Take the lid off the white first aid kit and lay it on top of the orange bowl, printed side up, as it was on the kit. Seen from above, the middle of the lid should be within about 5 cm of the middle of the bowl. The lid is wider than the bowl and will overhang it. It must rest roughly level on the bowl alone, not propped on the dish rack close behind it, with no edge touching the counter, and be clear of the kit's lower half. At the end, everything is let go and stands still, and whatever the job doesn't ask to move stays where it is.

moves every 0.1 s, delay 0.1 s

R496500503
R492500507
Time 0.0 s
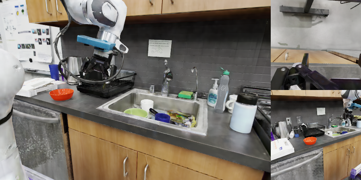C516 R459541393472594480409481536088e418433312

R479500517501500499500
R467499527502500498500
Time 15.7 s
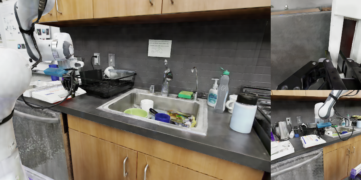C516 R410573455504600507414500551018e417440355

R504505495
R504502495
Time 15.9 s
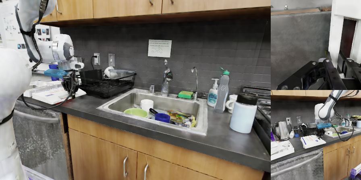C516 R410574455503600507414500550018e418440355

R504500495
R503500495
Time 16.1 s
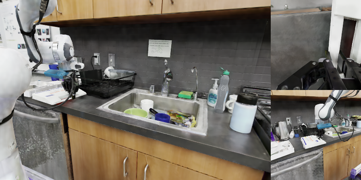C516 R411575455504600507413500550018e418440356

R501499495
R500498496
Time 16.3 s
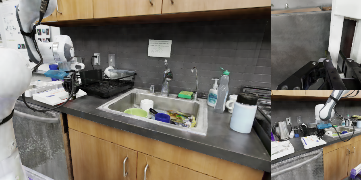C516 R411575454504600508413500550018e418440356

R499498496
R500498497
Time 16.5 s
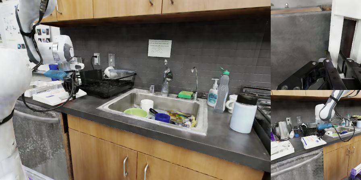C516 R411575454505600508413500550018e418440355

R500498498
R501498500
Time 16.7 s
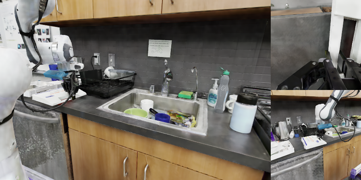C516 R411575453505600508413500550018e417440355

R501498501
R501498501
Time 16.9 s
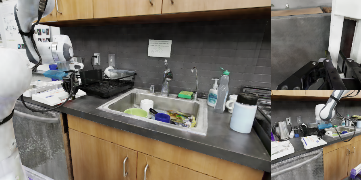C516 R411575453505600508414500550018e417440355

hold
hold
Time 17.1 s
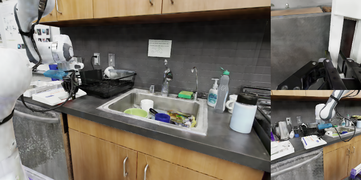C516 R411574453505600508414500550018e417440354

hold
R500500500499499500514
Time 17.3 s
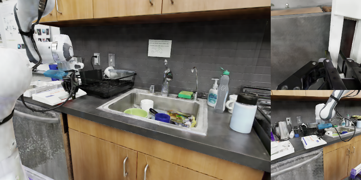C516 R411574453505600508414500550018e417440354

R500500500499499500511
R500500500499499500511
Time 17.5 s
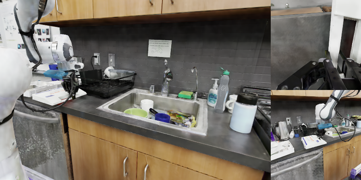C516 R411574453505600508414500550021e417440354

R500501500499499500505
hold
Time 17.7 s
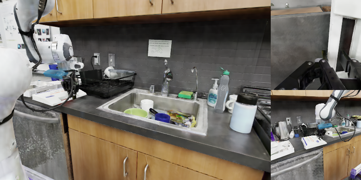C516 R411574453505599509414500550029e417440354

R500502499
R500502499
R500502499
hold
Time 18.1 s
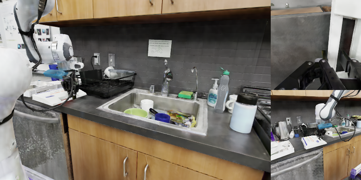C516 R411574453505600508413500550029e417440354

hold
R499501501
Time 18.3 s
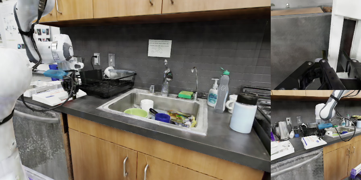C516 R411574453505600508413501550029e417440354

R499497502
R499492502
R499484502
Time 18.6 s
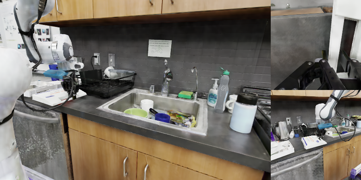C516 R411574453505600508413501549029e417440354

R499476501
R498464500
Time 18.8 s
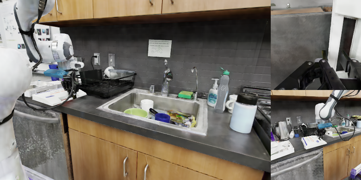C516 R412573453506600507413501549029e417439354

R497454499
R497447498
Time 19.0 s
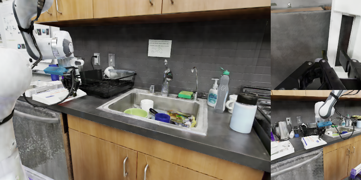C516 R412569454506600507413502549029e417439351

R497443497
R497449497
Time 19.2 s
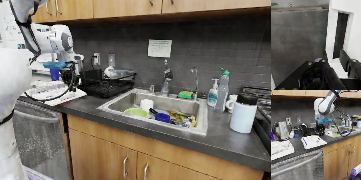C516 R412561454506600507413502549029e416437347

R497457497
R496470497
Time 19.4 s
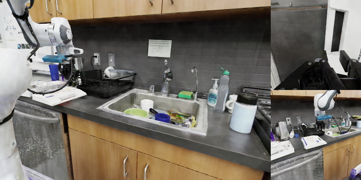C516 R412553454507600507413502549029e416436343

R496480498
R496490498
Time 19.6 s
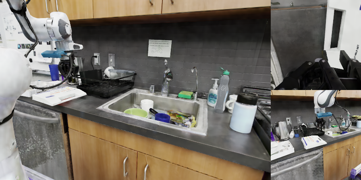C516 R412549454507599508413502549029e415435340

R496495499
R496498499
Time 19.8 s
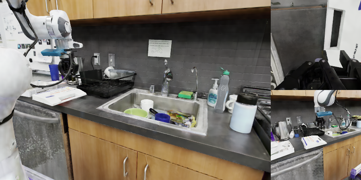C516 R412547453507599508413502549029e415435339

R496498500
R496498500
R496498500
